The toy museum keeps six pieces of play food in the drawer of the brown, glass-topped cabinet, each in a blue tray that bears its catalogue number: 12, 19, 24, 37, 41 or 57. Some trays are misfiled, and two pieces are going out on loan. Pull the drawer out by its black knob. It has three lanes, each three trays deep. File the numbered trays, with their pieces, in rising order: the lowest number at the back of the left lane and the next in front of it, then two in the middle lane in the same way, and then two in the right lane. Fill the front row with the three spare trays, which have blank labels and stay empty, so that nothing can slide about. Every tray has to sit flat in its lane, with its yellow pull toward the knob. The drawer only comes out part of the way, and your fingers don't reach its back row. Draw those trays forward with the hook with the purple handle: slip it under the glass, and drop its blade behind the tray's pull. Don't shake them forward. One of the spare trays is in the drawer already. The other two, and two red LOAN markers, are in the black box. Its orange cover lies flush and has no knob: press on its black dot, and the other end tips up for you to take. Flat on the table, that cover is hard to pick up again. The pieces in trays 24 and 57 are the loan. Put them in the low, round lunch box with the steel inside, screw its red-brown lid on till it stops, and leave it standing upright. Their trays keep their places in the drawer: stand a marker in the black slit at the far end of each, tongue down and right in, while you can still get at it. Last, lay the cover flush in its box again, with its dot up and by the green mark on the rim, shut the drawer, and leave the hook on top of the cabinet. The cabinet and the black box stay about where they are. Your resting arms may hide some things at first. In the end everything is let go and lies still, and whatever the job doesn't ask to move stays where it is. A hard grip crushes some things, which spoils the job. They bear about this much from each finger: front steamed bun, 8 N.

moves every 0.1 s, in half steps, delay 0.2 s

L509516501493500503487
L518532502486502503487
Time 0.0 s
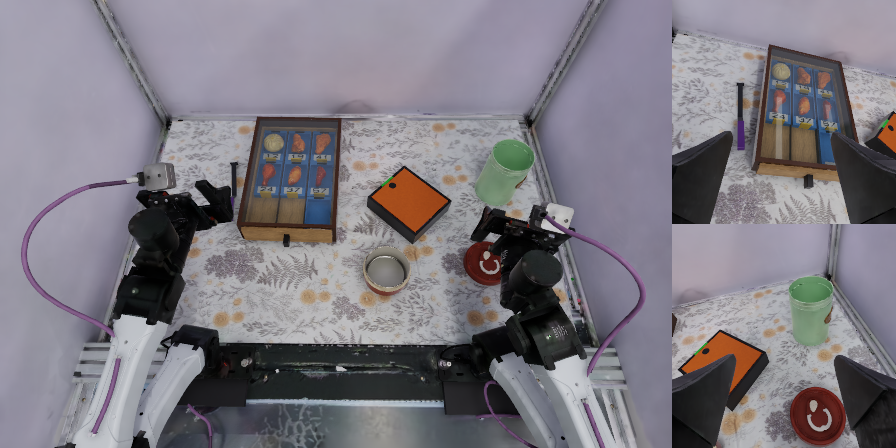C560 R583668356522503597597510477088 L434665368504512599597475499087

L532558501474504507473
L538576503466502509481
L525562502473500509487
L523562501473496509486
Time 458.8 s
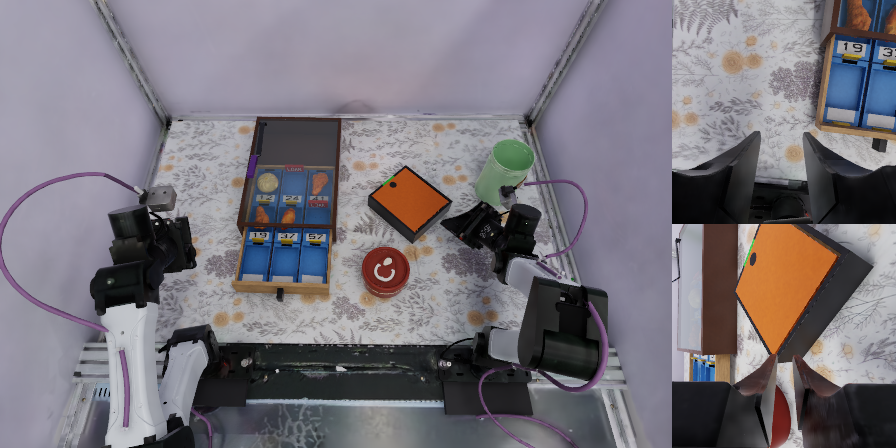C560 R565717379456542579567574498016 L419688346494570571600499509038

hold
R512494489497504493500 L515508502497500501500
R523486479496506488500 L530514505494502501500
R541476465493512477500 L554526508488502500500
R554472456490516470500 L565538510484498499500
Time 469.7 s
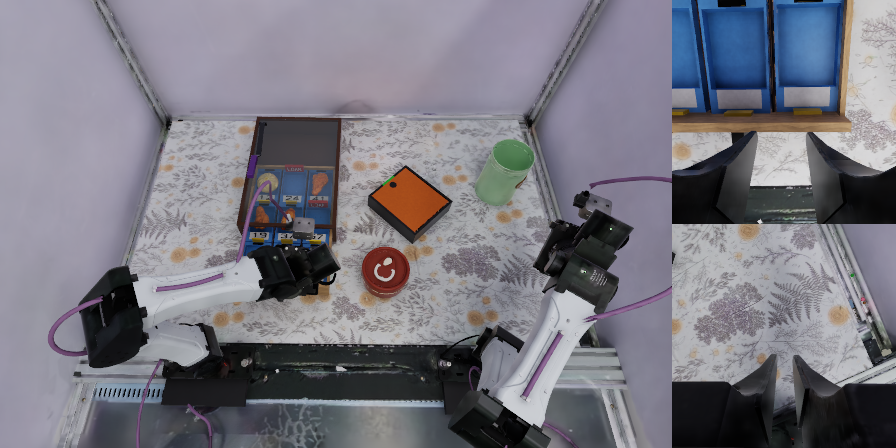C560 R606689342530571563591500457016 L476717340501581559600504494044

L464500489535490496500
L468498491531490496500
L472496496525490497500
L472498499522490499500
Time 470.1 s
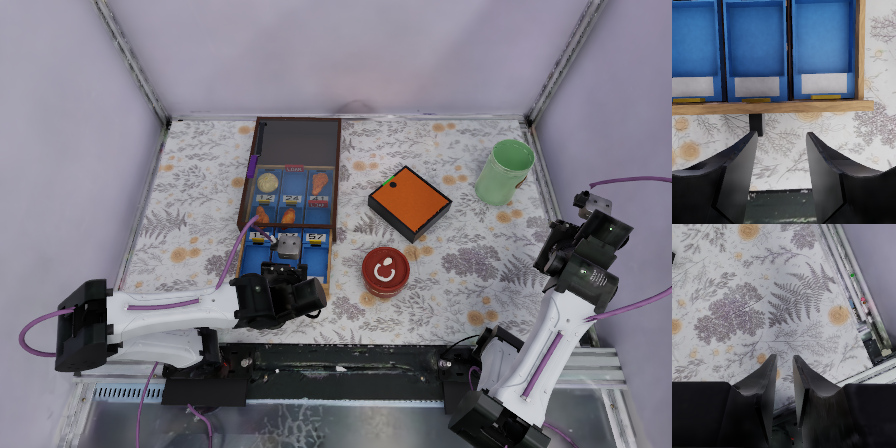C560 R606689342530571563590500457016 L471717335503570571600502493044

L473500502518492502500
L474502500517492503500
L474502500517494503500
L475502498517494503500
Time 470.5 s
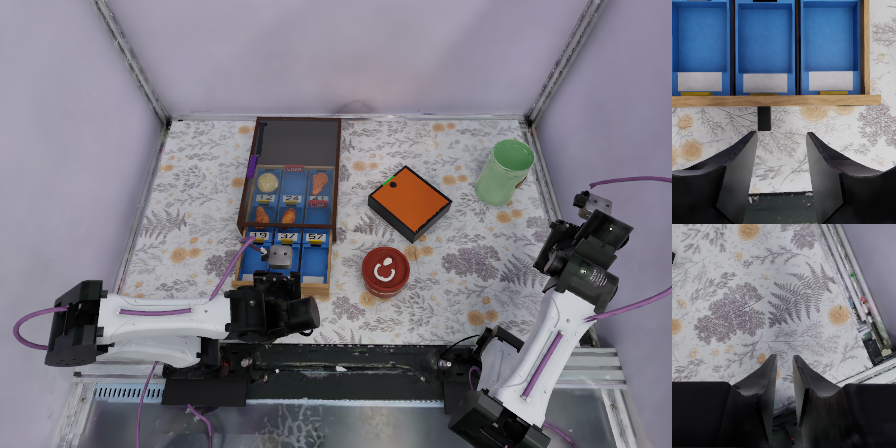C560 R606689342530571563590500457016 L468717333504564577600500495044

L475502498517494503500
L477500502514494504500
L481498507511494505500
L485498509508494505500
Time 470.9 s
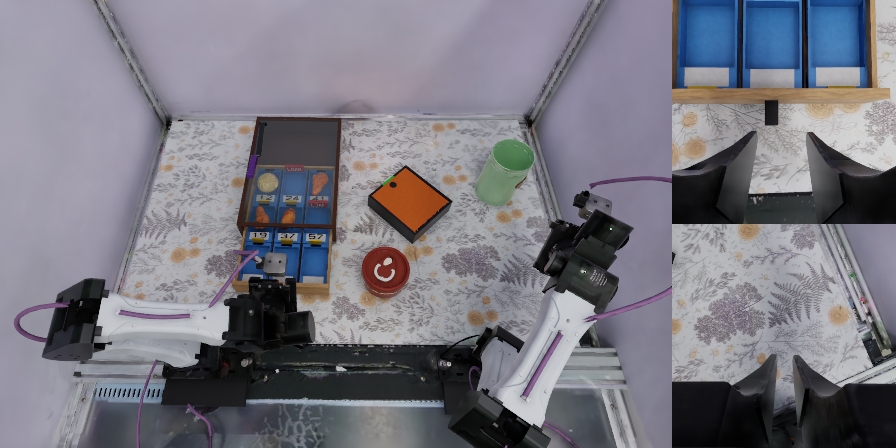C560 R606689342530571563590500457016 L467718331504560580600499495044

L487498509508496505500
L489498510506498506500
L489498510506498506500
L490500508506498506500
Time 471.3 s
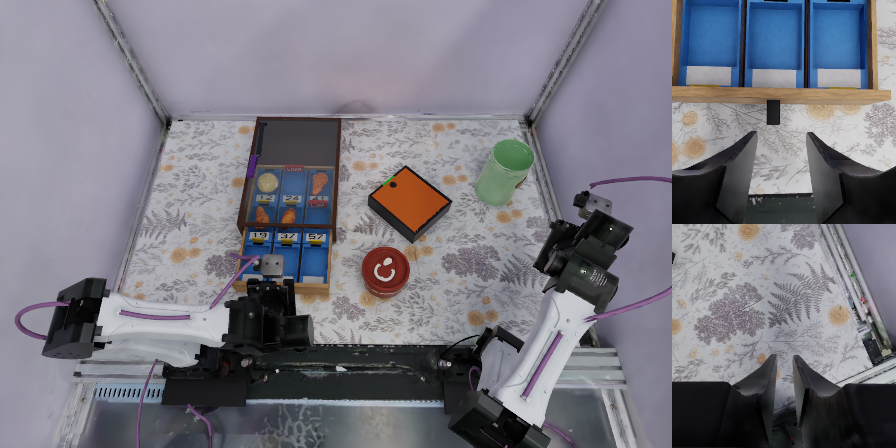C560 R606689342530571564590500457016 L466718331504559581600498497044

L492500505504500505500
L495502504
L496502502
hold
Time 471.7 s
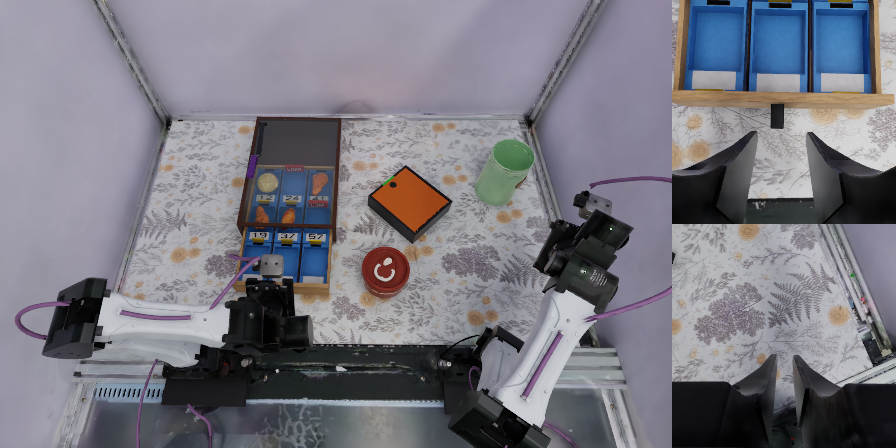C560 R606689342530571564590500457016 L465718332502557582600499498044

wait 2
L500516507
L499530513
L498542522
L508544529
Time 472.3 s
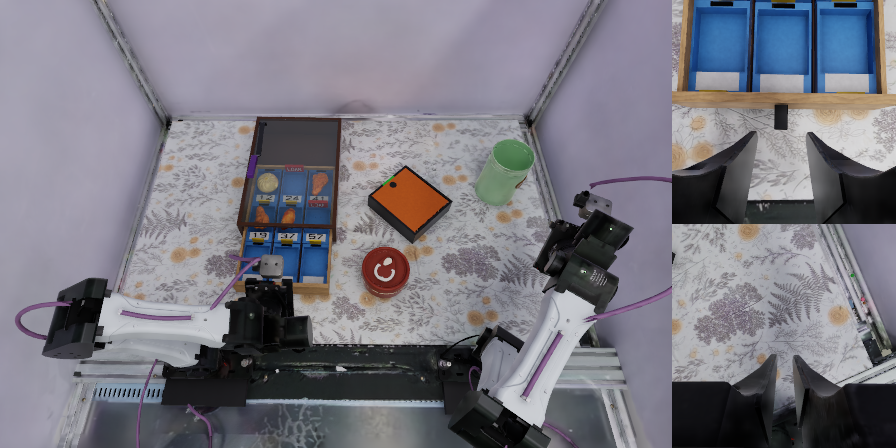C560 R606689342530571564590500457016 L464719333501557582600502498044

L520532536500502493500
L525520542499504490500
L527512550498506492500
L526508556495508492500
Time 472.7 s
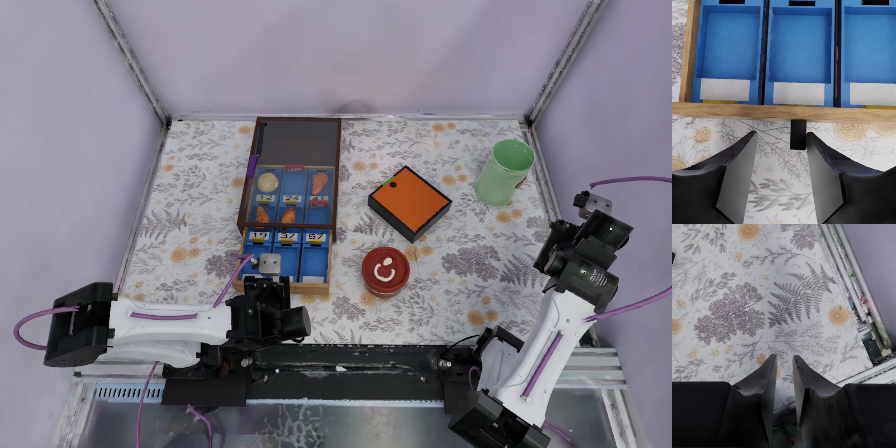C560 R606689342530571564590500457016 L461725337497556583600505500044

L526502571498508492500
L527500581497510493500
L528500586499510494500
L527498588500512496500
